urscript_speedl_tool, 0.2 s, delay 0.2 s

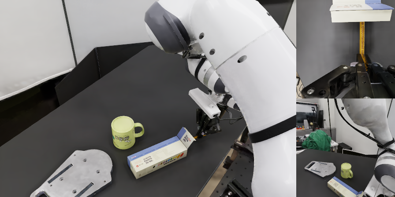R 198 820 706, -34 93 -17, -44 0 90, 7. Camera 851, 0 67 74, 100 0 0

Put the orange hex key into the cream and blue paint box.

speedl(in_tool([0.040, -0.006, 0.026, 0.00, -0.07, -0.01]), a=5)
rq_move(254)
